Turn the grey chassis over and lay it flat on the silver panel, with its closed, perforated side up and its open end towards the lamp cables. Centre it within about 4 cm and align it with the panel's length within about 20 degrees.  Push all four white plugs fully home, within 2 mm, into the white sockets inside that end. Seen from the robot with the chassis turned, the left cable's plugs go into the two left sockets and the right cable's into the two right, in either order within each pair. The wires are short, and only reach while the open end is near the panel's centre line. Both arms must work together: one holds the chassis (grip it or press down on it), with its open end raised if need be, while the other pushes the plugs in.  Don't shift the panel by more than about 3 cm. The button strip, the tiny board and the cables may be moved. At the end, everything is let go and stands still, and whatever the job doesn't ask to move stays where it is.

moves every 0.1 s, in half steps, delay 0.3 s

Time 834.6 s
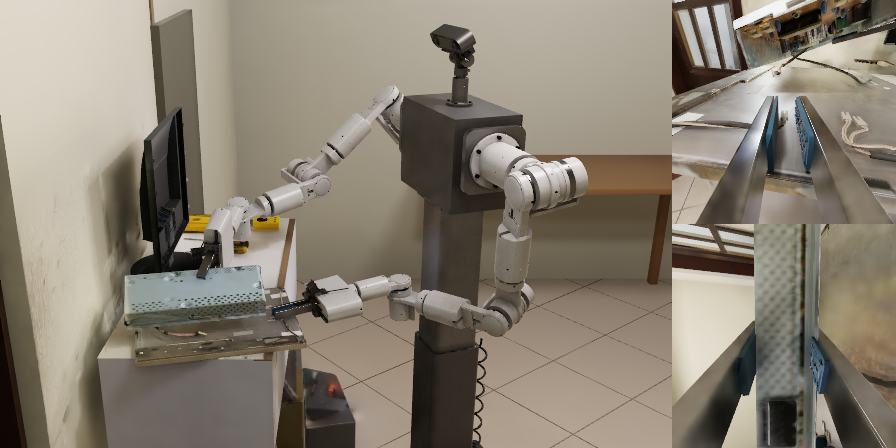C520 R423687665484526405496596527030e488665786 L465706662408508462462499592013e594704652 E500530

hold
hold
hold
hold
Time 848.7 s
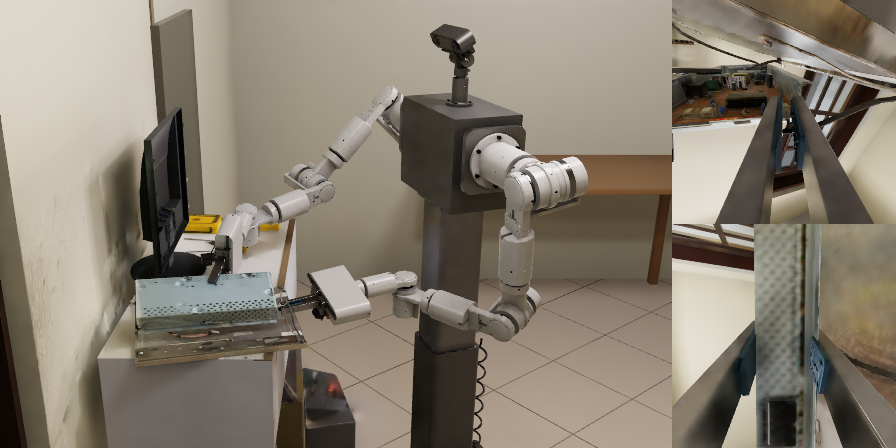C520 R430690664485524404492596526030e491670788 L470698653410504457542530414006e597705648 E500530

L496500499
hold
hold
hold
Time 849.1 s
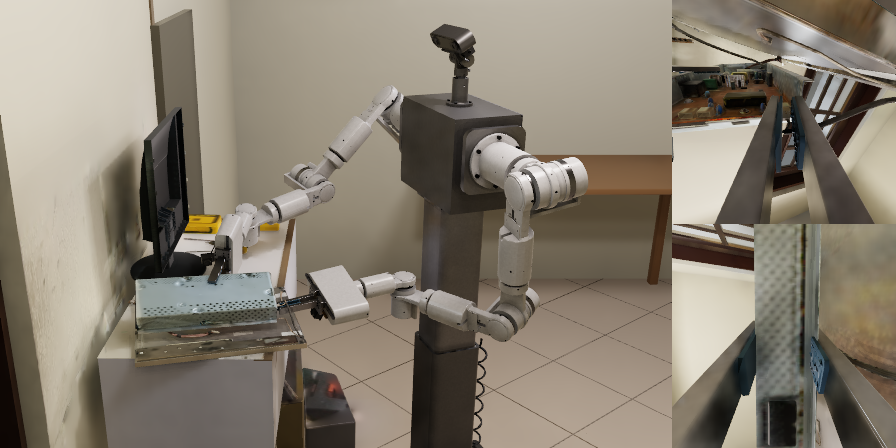C520 R430690664485524404492596526030e491670788 L469698653410503457542530414006e596705648 E500530

hold
L499502497
L499502497
L497502497500498500500
L495502496
L497500497
L496500499
L494500498
L494500498
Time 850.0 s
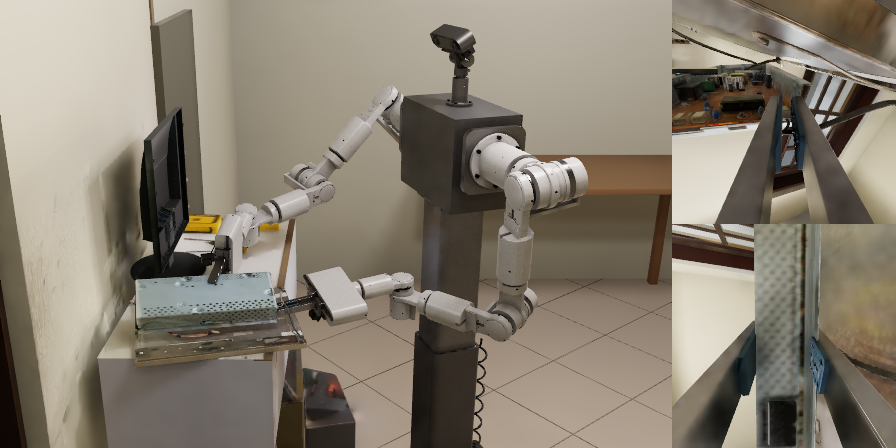C520 R430690664485524404492596526030e491670788 L468698652410503457542529414006e595705648 E500530

L496500499
L496500499
hold
hold
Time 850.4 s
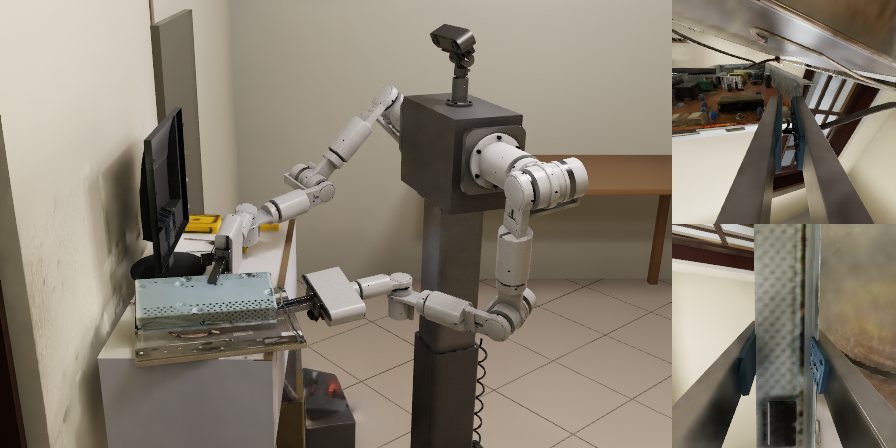C520 R429690664485524404492596526030e491670788 L467698652410503457542529414006e594705648 E500530

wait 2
L498500499
L496500499
L496500499
L494498498
L494498500
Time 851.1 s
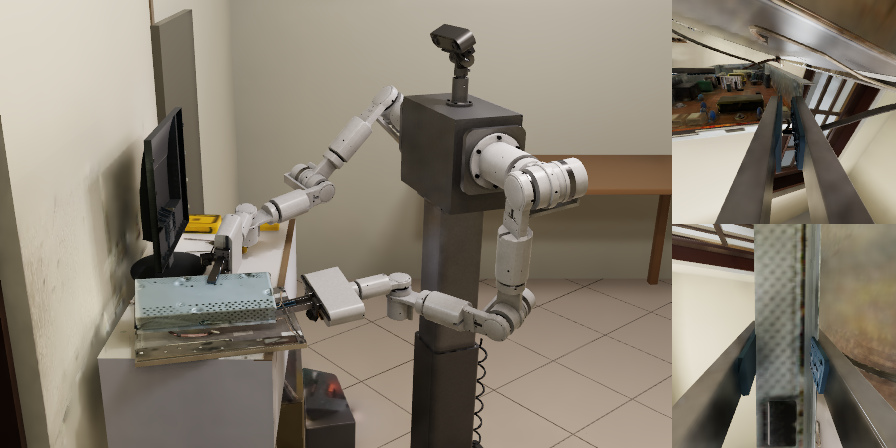C520 R429690664485524404492596526030e491670788 L466698651410503457542529414006e594705648 E500530

L496500499
L496500499
hold
hold
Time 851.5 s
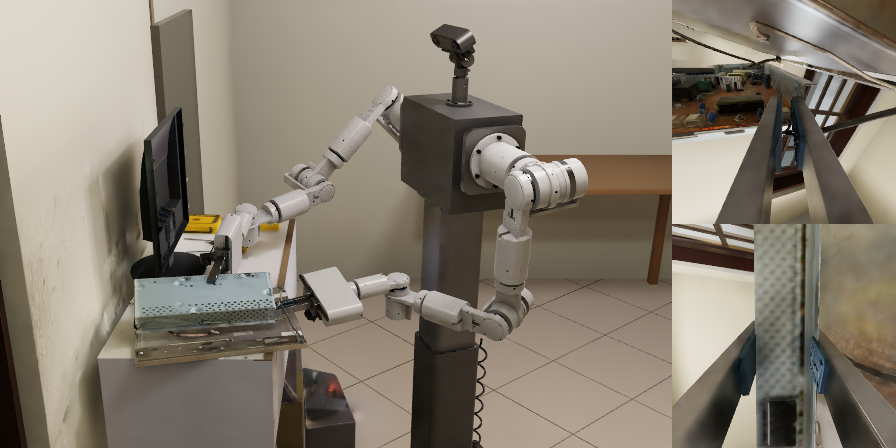C520 R429690664484524404492596526030e491670788 L465698651410503457542530414006e593705648 E500530

hold
hold
L500500500500498500514
hold
L500500500500500500496
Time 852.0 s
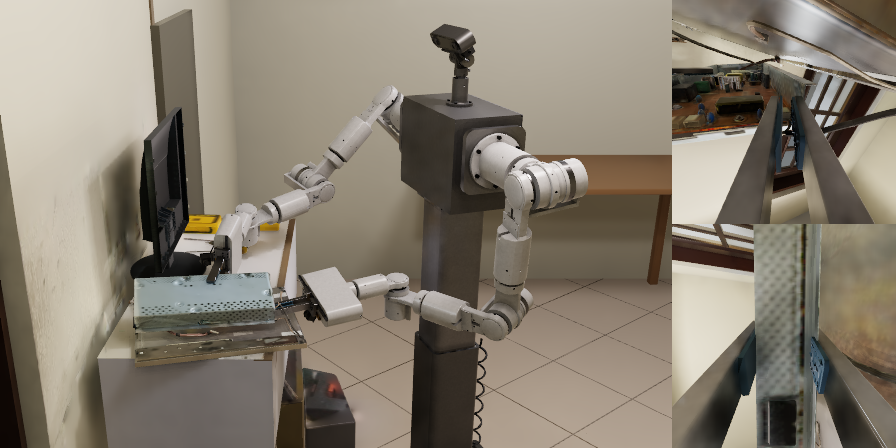C520 R429690664484524404492596526030e491670788 L465698651410503456542529414006e593705648 E500530

L501500498500500500493
hold
hold
hold
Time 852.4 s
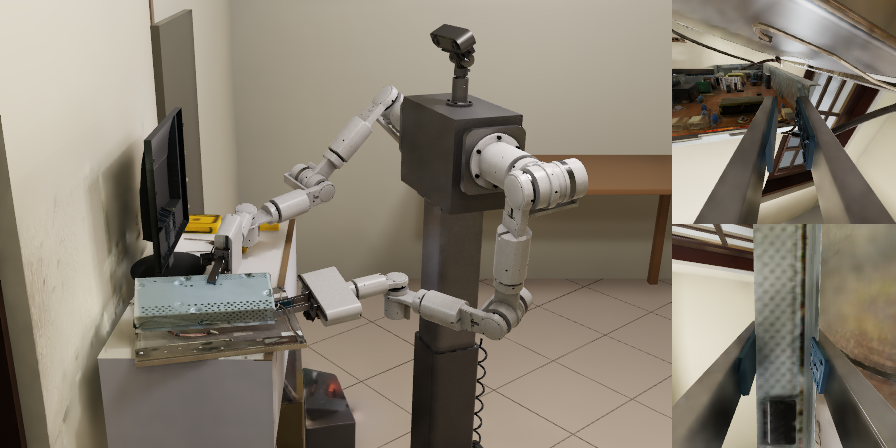C520 R429690664485524404492596526030e491670788 L465698651410503456543530415013e592704648 E500530

hold
L502502501
L504504501
L504506499
L503506499
L502506501
L504506501
L502504501
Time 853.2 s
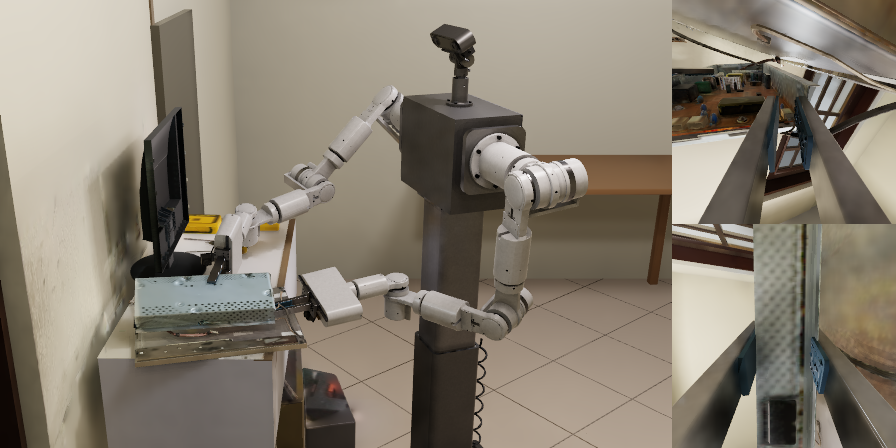C520 R429690664485524404492596526030e491670788 L465698651410503456543530415012e593705648 E500530

L502504501
L501504503
hold
hold
